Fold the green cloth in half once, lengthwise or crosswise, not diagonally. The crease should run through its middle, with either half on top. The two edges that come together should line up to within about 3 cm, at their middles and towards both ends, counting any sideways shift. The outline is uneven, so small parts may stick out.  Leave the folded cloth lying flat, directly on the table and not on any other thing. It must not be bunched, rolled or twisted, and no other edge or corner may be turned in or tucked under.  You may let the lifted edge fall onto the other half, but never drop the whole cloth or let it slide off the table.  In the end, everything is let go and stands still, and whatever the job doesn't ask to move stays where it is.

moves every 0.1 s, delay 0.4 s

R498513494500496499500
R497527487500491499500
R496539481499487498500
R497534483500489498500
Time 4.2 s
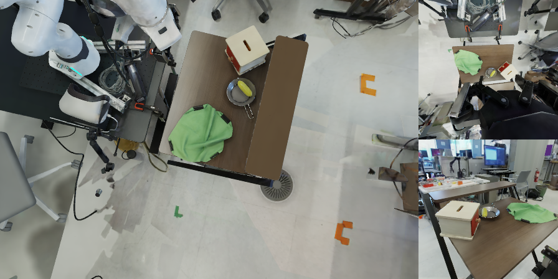C582 R470700350513599510524487596088e346629380

R497536483500488498491
R497536484499487497491
R497540482499485497493
R498532486500488497500
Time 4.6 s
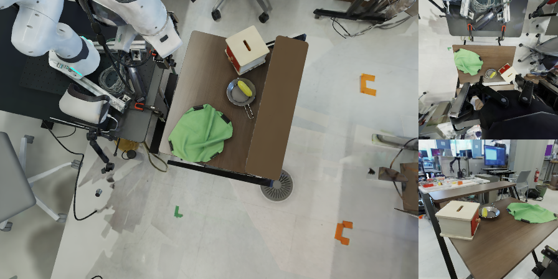C582 R468707347513599511517487598088e346629379

R498534486500487497500
R499536486500486497500
R499540485500485497500
R500533488501488497500
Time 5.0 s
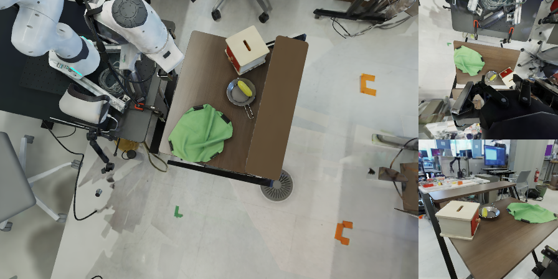C582 R467716342512599511507488599079e348629377

R500535488501488497491
R501536487500487497491
R500541486500485496494
R501533489500488497500
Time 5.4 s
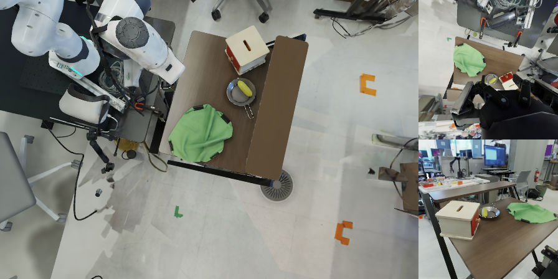C582 R465729337512599512493489599079e352629375

R501535489500488497496
R502537488500487497500
R501542486500485496500
R501535488500488497500
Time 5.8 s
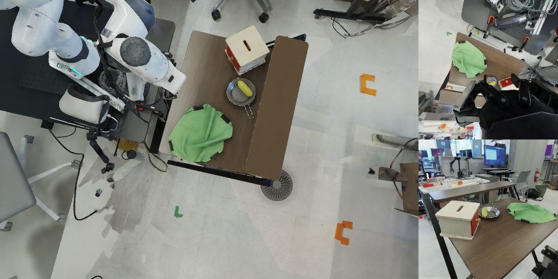C582 R464738333512598513482489598070e356629373

R501537487500488497495
R502538487499487497495
R502542486499485497500
R502535488499488497500
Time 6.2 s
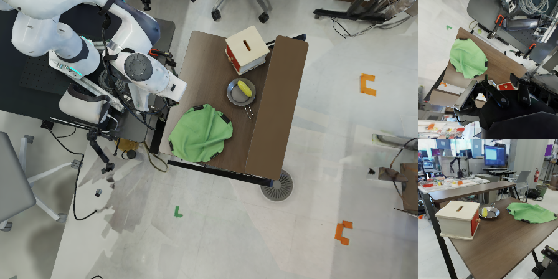C582 R463751329511598515468489594066e363630370

R502538488499488497500
R502539487499487497500
R502544486499485497500
R502535487499488498500
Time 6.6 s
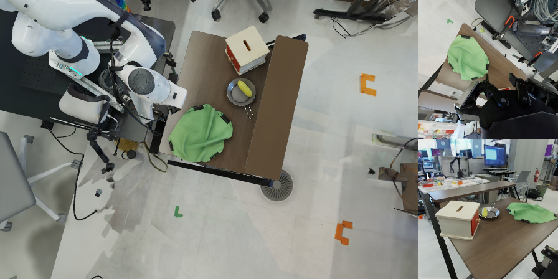C582 R462762326511598516456490589061e371631368

R503538485499488498491
R504539485499487497491
R505544484499486497494
R505537486499489497500
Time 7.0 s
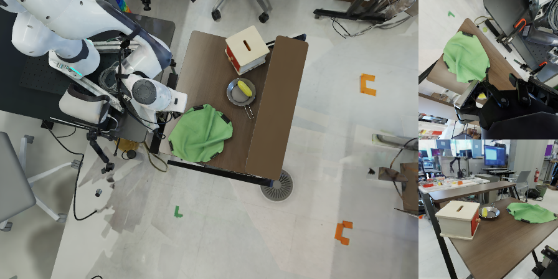C582 R461773324510598518445491583061e380634366

R506539487499488498496
R507541488499487497495
R508544489499486497500
R507538490499489497500
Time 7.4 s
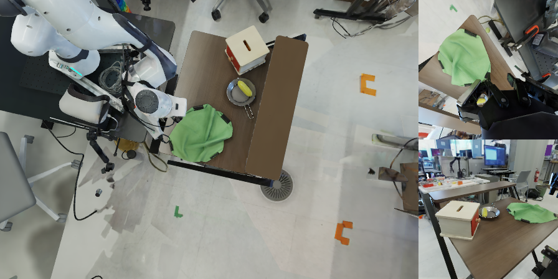C582 R459783321510598518436492577052e388637363

R507535491499490497500
R508530492499491497500
R509526493499491497500
R509522493499493497500
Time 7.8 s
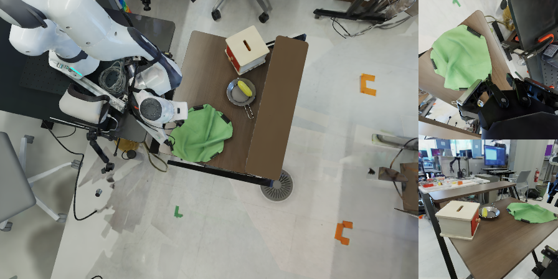C582 R459796319508598519426493567048e398644359

R508519494499494497500
R508515494499495497500
R507513495499496497500
R507511495500496497500
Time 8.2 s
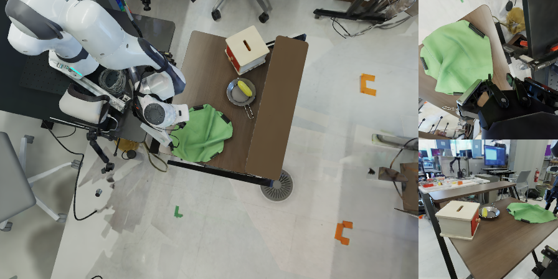C582 R458804318507598519421493561048e403649355

R507510495500497497500
R507510495500497497500
R507508495499498498500
R507506495
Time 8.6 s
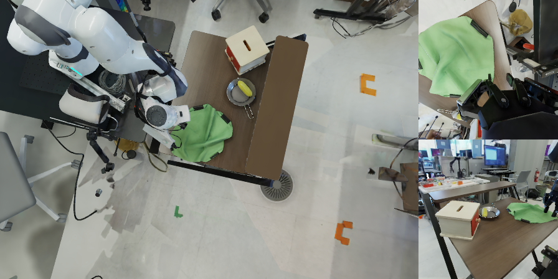C582 R459809318507598519418494557048e406652353

R507503496
R507502496
R506501496
R506500496
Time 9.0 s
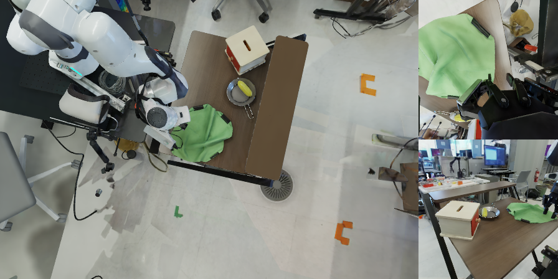C582 R459812318507598520416494555048e407654351

R505501497
R504501498
R502501499
hold
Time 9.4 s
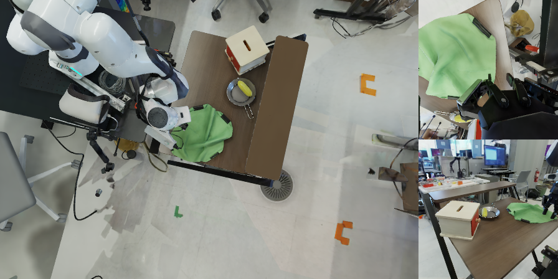C582 R459813317507598519416495554048e408654351

hold
hold
hold
R500502500
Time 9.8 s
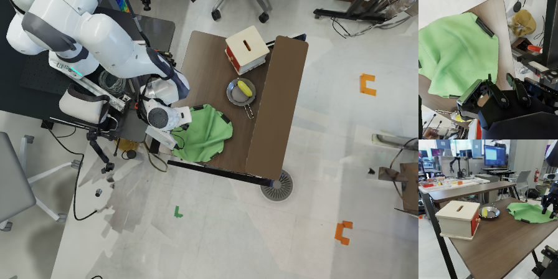C582 R460813317508598519416496554048e408655351

R499505499500499499500
R499506499
R499508498
R500510498
R501509499
R501509499
R501509500
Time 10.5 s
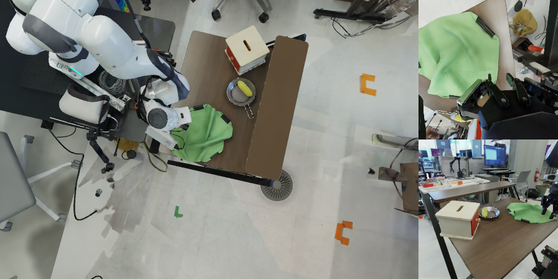C582 R460814316509598519416497554048e408655350

R501508500
R500509500
R500509499
R500508499
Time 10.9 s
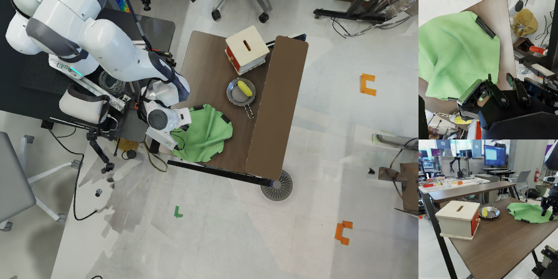C582 R460817316509598519415497553048e409657349

R501509499
R501509499
R501509499
R501509499
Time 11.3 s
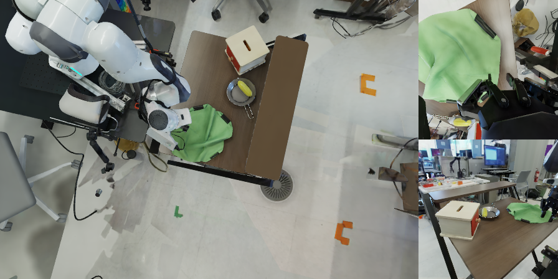C582 R460819316509598519415497553048e410659348

R500510499
R500509500
R500512500
R500514500
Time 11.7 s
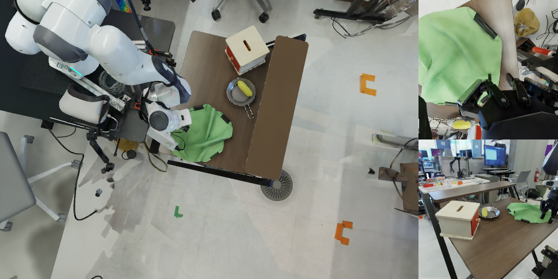C582 R460821316509598519415497553048e411661347

R499515500
R500500500500500500500
hold
hold
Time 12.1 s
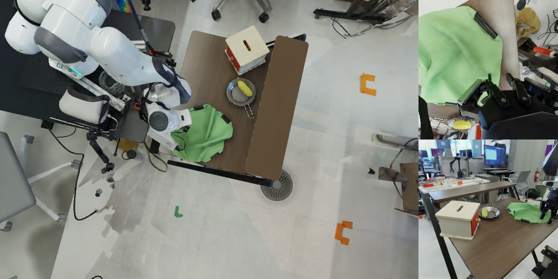C582 R461822316509598519415498553048e411661346

hold
R499500501500500500460
R499500501500500500460
R498500501500500500460
R496501503501500501466
